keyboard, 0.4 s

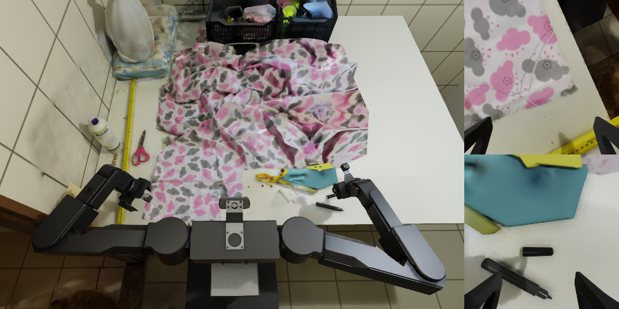R 487 1098 406, -9 94 33, 96 -1 27, 65. L -382 1095 353, 21 97 -11, -45 -1 -89, 93. Camera 1210, 0 89 46, 100 0 0

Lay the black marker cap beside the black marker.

esc
